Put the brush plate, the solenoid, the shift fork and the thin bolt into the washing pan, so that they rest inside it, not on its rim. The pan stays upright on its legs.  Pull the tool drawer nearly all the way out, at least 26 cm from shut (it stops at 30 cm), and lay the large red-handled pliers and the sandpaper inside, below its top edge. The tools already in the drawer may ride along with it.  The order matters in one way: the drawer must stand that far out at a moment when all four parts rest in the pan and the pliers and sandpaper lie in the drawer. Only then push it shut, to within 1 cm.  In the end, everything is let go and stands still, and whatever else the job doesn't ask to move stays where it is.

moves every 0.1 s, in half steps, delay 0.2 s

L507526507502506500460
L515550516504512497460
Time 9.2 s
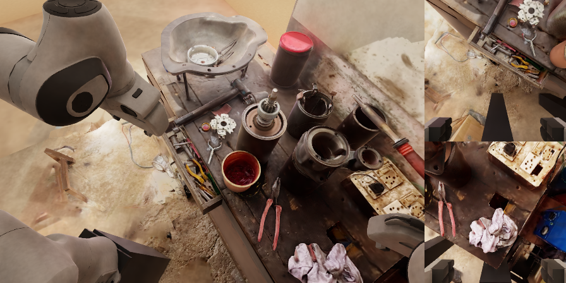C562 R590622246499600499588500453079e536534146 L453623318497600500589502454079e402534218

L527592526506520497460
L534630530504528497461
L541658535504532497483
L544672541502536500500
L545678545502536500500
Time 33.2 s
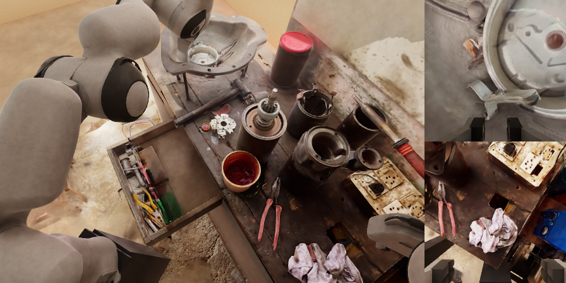C562 R590622246499600499588500453079e536534146 L482661447483592536454525415019e442592321

hold
hold
hold
L501486496
L501472492
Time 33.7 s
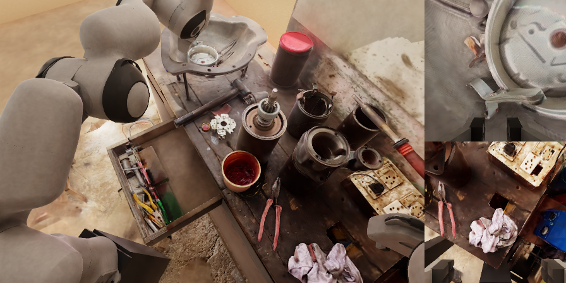C562 R590622246499600499588500453079e536534146 L482661447483591537455526415019e442593321

L502458489
L503446485
L508438478498500500540
L513436471496500501540
L537436448494500499540
L560438430491498498523
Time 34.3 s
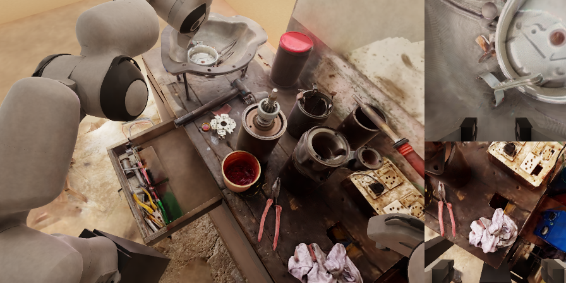C562 R590622246499600499588500453079e536534146 L482653448483591538455528415055e443589320

L592446404489494496511
L613454384487492494500
L625464373485490495500
L629474369483488495500
L627484371482488493500
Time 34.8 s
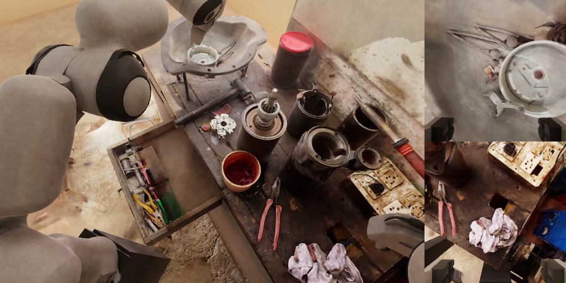C562 R590622246499600499588500453079e536534146 L500644436483592535460526412076e449582315

L625490373484488493500
L624502378484486491500
L624510380484486489500
L623530384486484488500
L620546391485482486500
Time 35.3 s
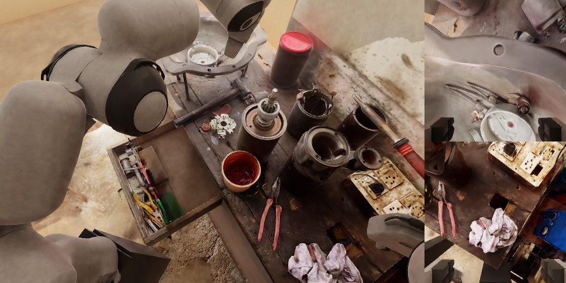C562 R590622246499600499588500453079e536534146 L525643415482594528469522408076e459580308

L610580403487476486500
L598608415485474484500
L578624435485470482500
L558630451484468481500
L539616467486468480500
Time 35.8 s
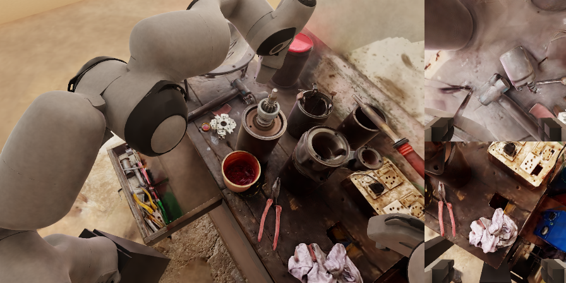C562 R590622246499600499588500453079e536534146 L545656397483596521484518403076e467585304

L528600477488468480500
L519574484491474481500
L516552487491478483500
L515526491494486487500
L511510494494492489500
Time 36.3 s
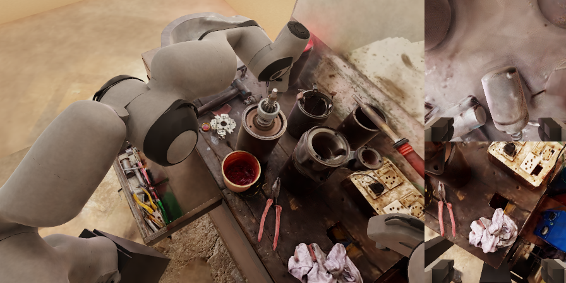C562 R590622246499600499588500453079e536534146 L549676392486598514504515401076e470595305

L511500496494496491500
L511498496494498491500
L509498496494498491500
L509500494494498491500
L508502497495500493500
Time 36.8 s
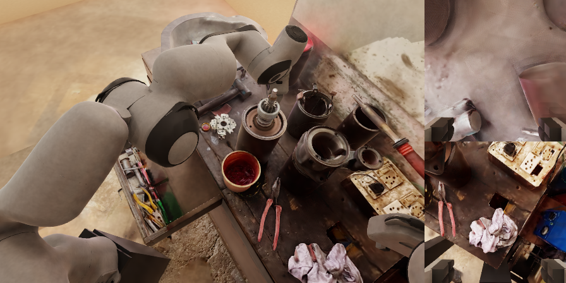C562 R590622246499600499588500453079e536534146 L549677392488598513508514401076e470596305

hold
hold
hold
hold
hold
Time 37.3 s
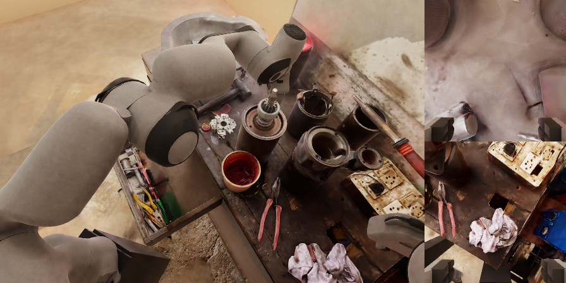C562 R590622246499600499588500453079e536534146 L550677391491599511510512401076e470596305

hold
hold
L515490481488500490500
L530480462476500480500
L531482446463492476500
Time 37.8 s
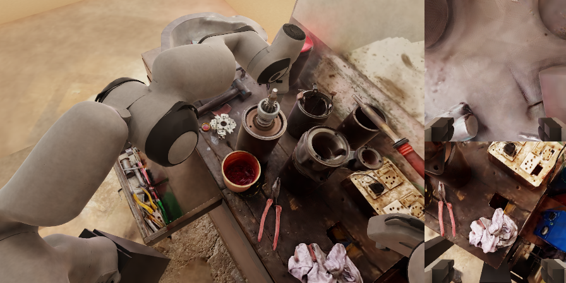C562 R590622246499600499588500453079e536534146 L551678391492599510508510401076e470596306

L523484435453484478500
L509492427453474488500
L500500423457468498500
L498506431466468504500
L498510435473470509500
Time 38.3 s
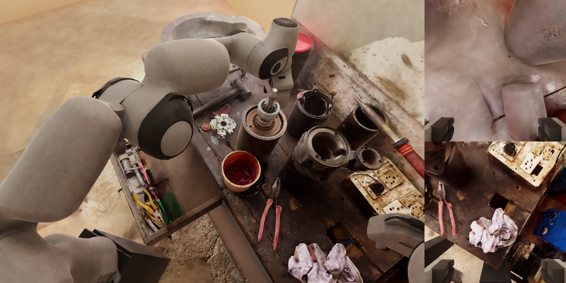C562 R590622246499600499588500453079e536534146 L556676380507598483518482403076e468596307

L495508450483480509500
L494504465490486510500
L489500476494492509500
L491496481495492507500
L491496483495494507500
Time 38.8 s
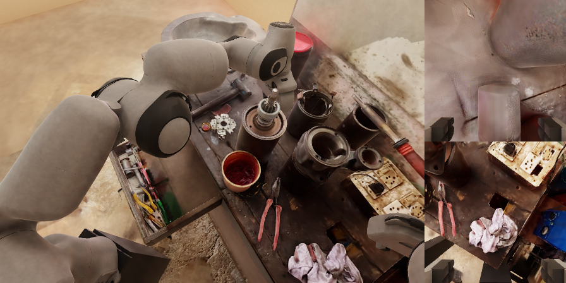C562 R590622246499600499588500453079e536534146 L557678374508596474527473408076e467595308

L491496483495494507500
L491496485497496507500
L492494489
L493494493
L493492495
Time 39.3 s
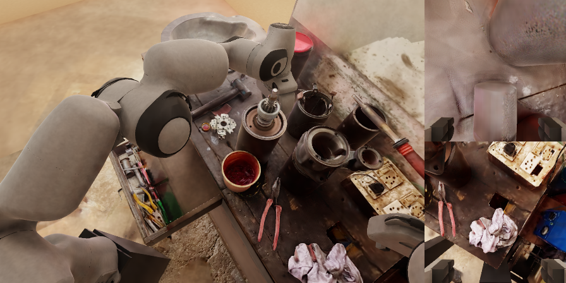C562 R590622246499600499588500453079e536534146 L556678372507596473530472409076e467595308

L494494499
L496496501
hold
hold
L500504502
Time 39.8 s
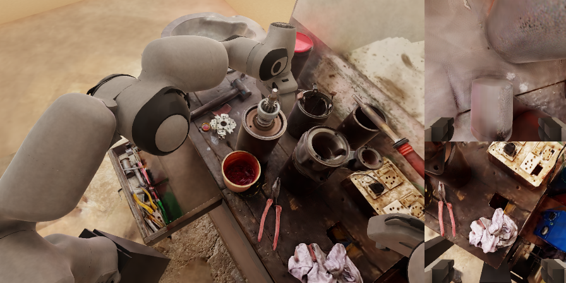C562 R590622246499600499588500453079e536534146 L555676371506596472531472409076e467593308

L501504504
L503504504
L503502504
L503502504
L503502504
L503502504
L509528496501500496500
L516552489501500492500
L516570485499500492500
L513580481497500494500
L512570486
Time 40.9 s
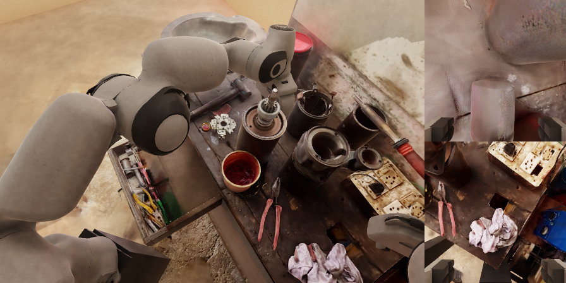C562 R590622246499600499588500453079e536534146 L556681371508596474531473409076e467594308

L512558490
L513540494
L513526496
L514514499
L512508500
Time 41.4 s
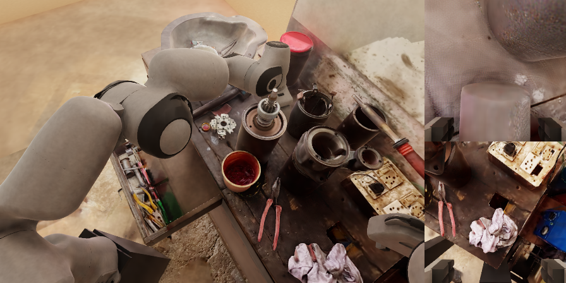C562 R590622246499600499588500453079e536534146 L556691368508596472531471410076e467598308

L513508502
L513508502
L513508502
L513508502
L511506502499502496479
L509506502499502496479
L506504501499502496491
L506502499500502498494
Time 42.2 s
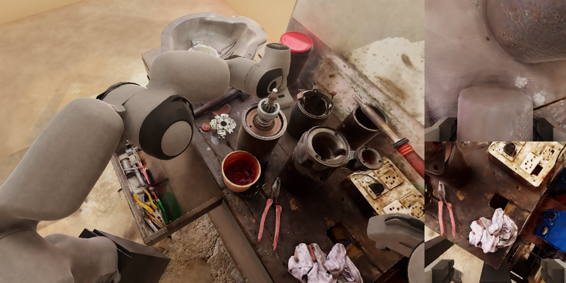C562 R590622246499600499588500453079e536534146 L557691368509596473531471409062e468599308

L506502499500502498494
L506502499500502498494
L505488503500502498460
L503474506
L500446512
L495420517
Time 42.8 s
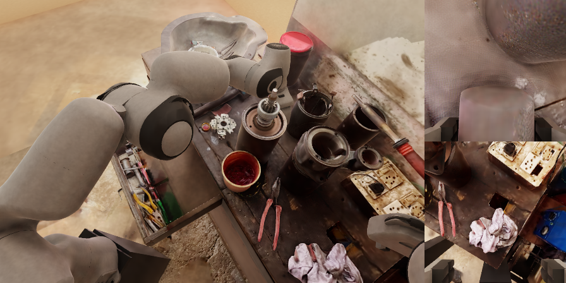C562 R590622246499600499588500453079e536534146 L557691368509596473531471409062e468599308

L494404521
L491394520
L490406512
L489422506
L488440500
